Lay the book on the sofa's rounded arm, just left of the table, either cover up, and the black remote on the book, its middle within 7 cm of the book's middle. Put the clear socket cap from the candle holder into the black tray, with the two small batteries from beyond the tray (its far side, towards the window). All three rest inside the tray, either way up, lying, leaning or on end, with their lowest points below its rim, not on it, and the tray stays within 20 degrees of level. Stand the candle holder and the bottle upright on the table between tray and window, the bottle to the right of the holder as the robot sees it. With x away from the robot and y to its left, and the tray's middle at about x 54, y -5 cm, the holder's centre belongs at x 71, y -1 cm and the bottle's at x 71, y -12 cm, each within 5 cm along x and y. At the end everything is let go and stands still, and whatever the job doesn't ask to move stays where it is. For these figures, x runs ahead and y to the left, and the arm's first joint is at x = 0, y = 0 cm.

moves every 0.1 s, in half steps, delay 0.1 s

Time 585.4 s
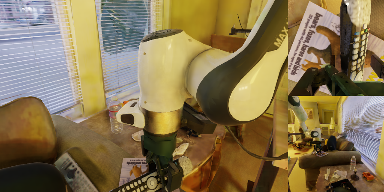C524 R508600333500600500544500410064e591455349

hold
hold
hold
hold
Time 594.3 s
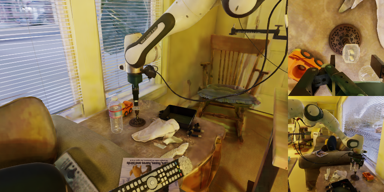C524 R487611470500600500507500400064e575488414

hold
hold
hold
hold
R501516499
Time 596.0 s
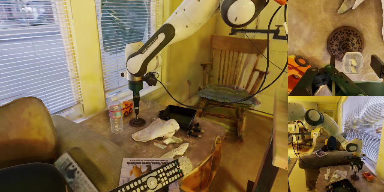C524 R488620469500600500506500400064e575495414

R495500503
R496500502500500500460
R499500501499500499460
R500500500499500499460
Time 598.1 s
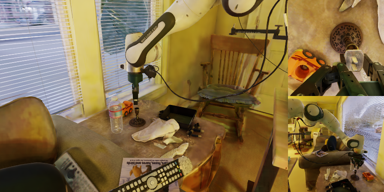C524 R488609470499600499504499400034e576487414

R517492493503494497490
R512492495503494497490
R508490499
R506490505
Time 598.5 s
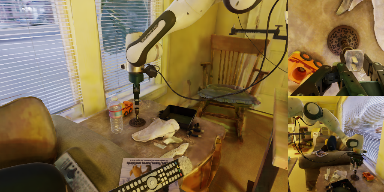C524 R489609469500600499505499400034e575485413

R503494505
R500498506
R499502504
R497504503
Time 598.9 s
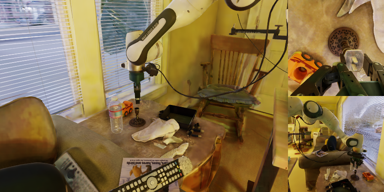C524 R490608469501600499506499400034e575483413

R496504502
R496504502
R496504502
R496504502
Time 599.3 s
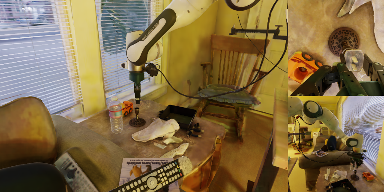C524 R490608470501600500506500400034e575483413

R497504500
R497504500
R497504500
R524506500500504500490
R549506498500506500490
R579506495500510500490
R597500487497512500490
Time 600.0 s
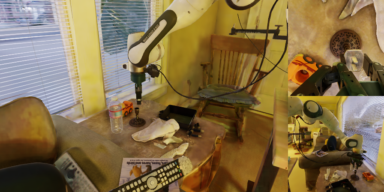C524 R494611471501600502504502400034e576481412

R597490481496512502490
R601484477496512502490
R603480474496512502490
R597480471494512500490
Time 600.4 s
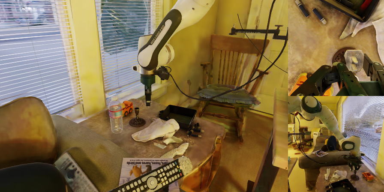C524 R509613471501600502498502400034e577473411

R599482470494512500490
R599484470496512502490
R589486472495510503490
R592486472495510503490e532434512
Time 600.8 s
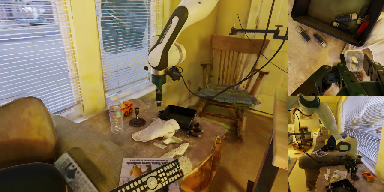C524 R522613470502600502493503400034e579466411

R592486472495510503490
R583486472493510505490
R586486475493512505490
R586486475493512505490
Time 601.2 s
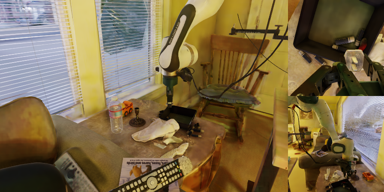C524 R535614469502600503488503401034e582460412

R579486477495512506490
R574504477495510506490
R567522479495510506490
R557532481495508506490
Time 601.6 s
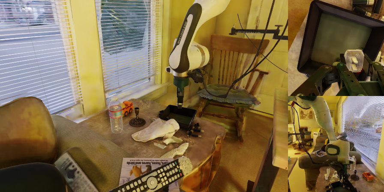C524 R549616467502600502482502402034e585457415

R535552485496506504490
R514568491496504504490
R498570493496502504490
R487574497
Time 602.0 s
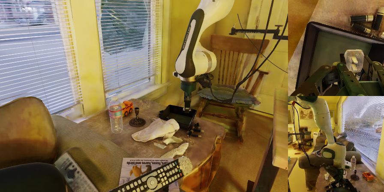C524 R556622465502600501480501402034e585460419

R480570501
R476560506498502506490
R475552507498502506490
R475544507498502506490
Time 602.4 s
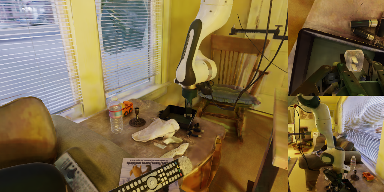C524 R557630464503600501481501402034e584466422

R473538506498502506490
R475530504498502506490
R475528504498504506490
R476528503498504506490
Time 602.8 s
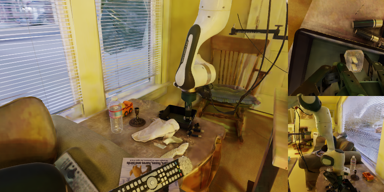C524 R556634465503600501481501402034e583470423

R478526504498504506490
R478526504498502506490
R479526503498502506490
R479522503498502506490
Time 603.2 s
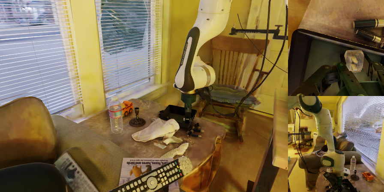C524 R556636465503600501481502402034e582472423

R479518503498502506490
R478514504498502506490
R478512504498502506490
R480510504498502506515
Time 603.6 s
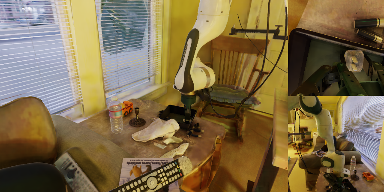C524 R555637465502600501481501402034e582473424

R487508502497502503515
R494506500499502501515
R499502499500500500509
hold
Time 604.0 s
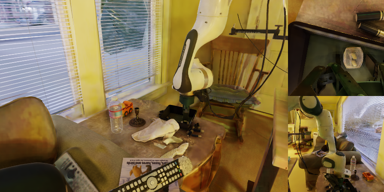C524 R554639465500600500480500402049e583474426

R501498496
R501496499
R501496499
R503496500
R503496500
R503496500
R503496500
R503496500
R503496500
R503496500
R503496500
R503496500
R503496500
R503498500
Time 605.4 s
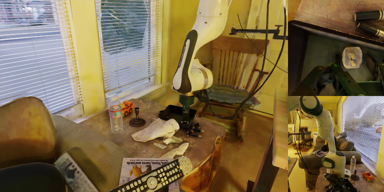C524 R553639465500600500480500402049e583475425

R503498500
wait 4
R500472497
R499446499
R499406499500502500500
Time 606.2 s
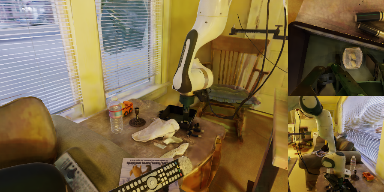C524 R554637466500600501480501402049e583472424

R499376499
R484380515496518499500
R468394530493532499500
R455434548493544499500
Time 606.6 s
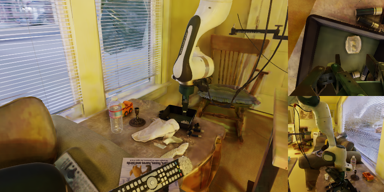C524 R551621469499600502476502403049e584462420

R447472560493548499500
R456502549496538499500
R451520555497538497500
R446530564497542497500
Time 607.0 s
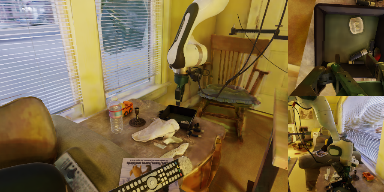C524 R544613478498600501455500411049e585460418

R451534555498534496500e478566516
R446534564498536496511
R443536570498540496511
R453532562497534495508
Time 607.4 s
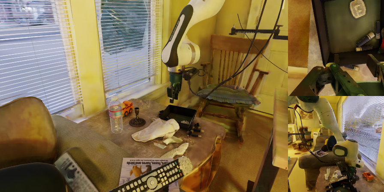C524 R537614485498600501439499421060e583465419

R451534571497536495500
R447536576497538495500
R457536564498532496500
R456550568498534496500
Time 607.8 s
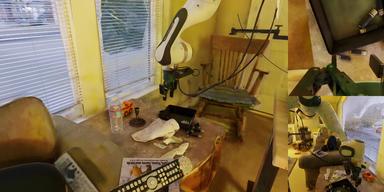C524 R531614493498600501428499431060e581471421

R457562566497536495500
R465560557497530495500
R475572547497524495500
R484578536498518496500
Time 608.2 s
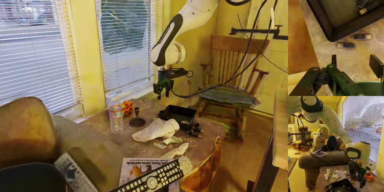C524 R525618500498600501418499442060e580480423

R489580528498516496500
R494570522498512496500
R498564514496508496500
R499556510496506496500
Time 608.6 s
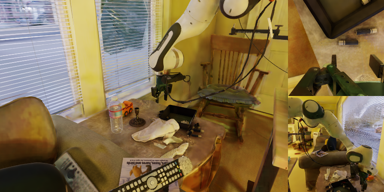C524 R524625502499600502416500446060e580488425

R502550507496506496500
R503546505496506496500
R504546504496504496500
R507546504496504496500
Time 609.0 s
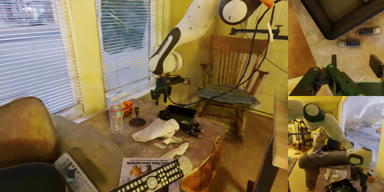C524 R524629502499600502415500447060e580492426

R507546504494504498500
R507540504496504499500
R507534504496504499500
R503530503496504499500
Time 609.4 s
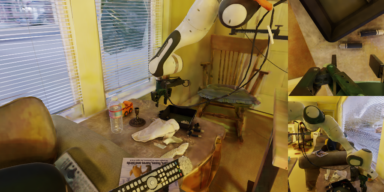C524 R524631503500600502415501447060e581495426

R503526503496504499500
R503526503496504499500
R501524501496504499500
R499516501
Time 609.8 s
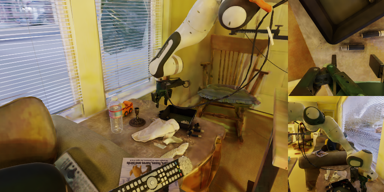C524 R525633503500600501415500448060e581496427

R496508502
R494500500
R496494499
R499494499
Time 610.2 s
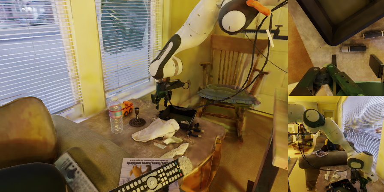C524 R524635503499600500414499449060e582499428

R503496500
R506498500
R506498500
R504498498
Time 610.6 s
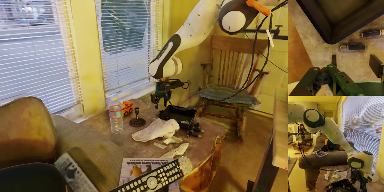C524 R524635503500600500414500448060e582499428

R504498498
R504498498
R504498498
R501506493500498500500
R499514489500496500500
R499516489
R501520490
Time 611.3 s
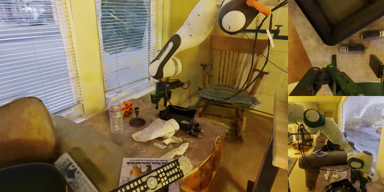C524 R524635502500600499415500448060e582499428

R502520494
R503522497
R504520496
R504520496
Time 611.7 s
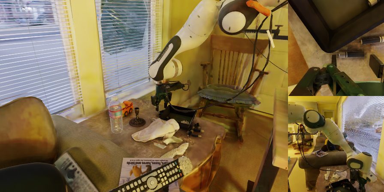C524 R525638500501600498415500448060e582500428

R503516497
R501512501504496501500
R499508504506496502500
R498506506506496502500
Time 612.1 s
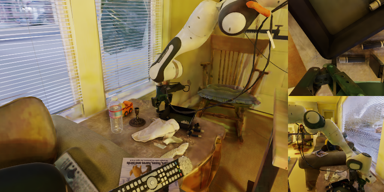C524 R526639499501600497415500448060e582501428

R498506506506496502500
R498506506506496502500
R499506504506496502500
R500504503
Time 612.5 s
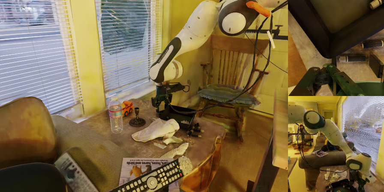C524 R525639500501600499415500447060e582501428

hold
hold
hold
hold
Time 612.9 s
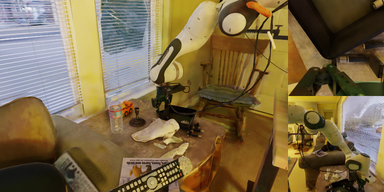C524 R525640500500600501416501446060e581501427

hold
R500498500499502501460
R500498500499502501460
R500498500499502501460
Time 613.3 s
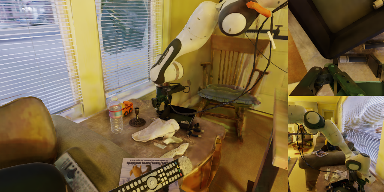C524 R525640500500600501416500446046e581501427

R500498500499500501460
R501498501499500499460
R501498501499500499460
R500498500499500499460
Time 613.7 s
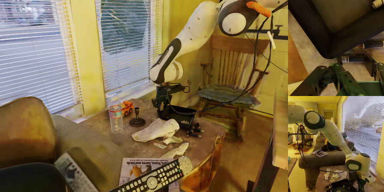C524 R525640500500600500416500446044e581500427

R501498499
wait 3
R500474497
R499448499
R499408499
R500378494
R502372489
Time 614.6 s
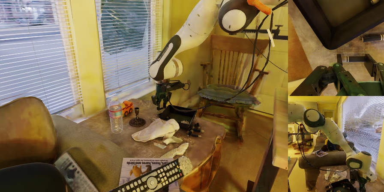C524 R524632502499600501416500446044e581495427

R506378481
R511418478
R516454479
R519482482
